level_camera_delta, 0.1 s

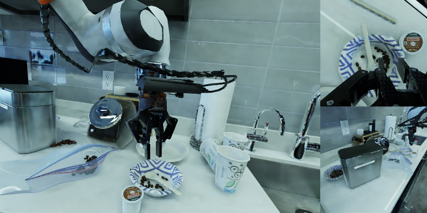R 2 185 332, 11 98 -18, -90 2 -43, 27. Camera 305, 2 19 98, 99 -10 0

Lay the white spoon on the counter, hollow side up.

R521531526494479499501
